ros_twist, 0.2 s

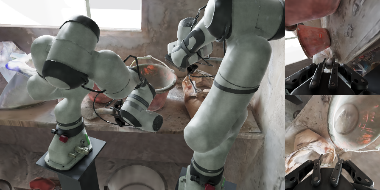R 511 -80 236, 43 8 -90, 33 91 24, 54. L 217 211 87, 40 84 -37, -36 -23 -90, 29. Camera -624 -311 849, 76 32 -56, 39 -92 0

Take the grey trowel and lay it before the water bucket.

right_twist: {linear: {x: 0.000, y: 0.000, z: 0.000}, angular: {x: 0.00, y: 0.00, z: 0.00}}
right_gripper: {position: 0.054}
left_twist: {linear: {x: 0.001, y: 0.001, z: -0.029}, angular: {x: 0.02, y: 0.22, z: -0.06}}
left_gripper: {position: 0.000}
